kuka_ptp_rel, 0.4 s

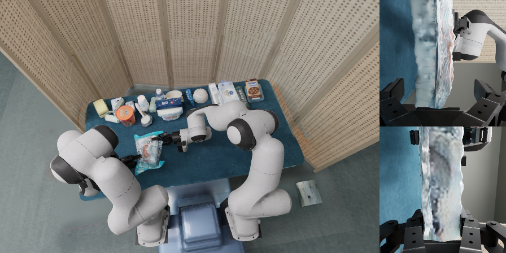R joints -1 35 33 -128 104 117 62, 388 227 143, -9 99 -6, 3 6 100, 36. L joints 29 23 25 -147 -55 77 41, 279 294 148, 27 -96 -3, 1 -3 100, 85. Camera -96 45 1225, 47 -2 -88, -5 -100 0

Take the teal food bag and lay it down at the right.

R: PTP_REL {A1 -8.05, A2 -4.34, A3 -6.12, A4 -5.73, A5 -10.79, A6 -7.16, A7 0.86}
R: GRIP(0.3)
L: PTP_REL {A1 1.85, A2 0.60, A3 1.67, A4 2.80, A5 2.85, A6 -2.38, A7 -0.64}
L: GRIP(84.7)
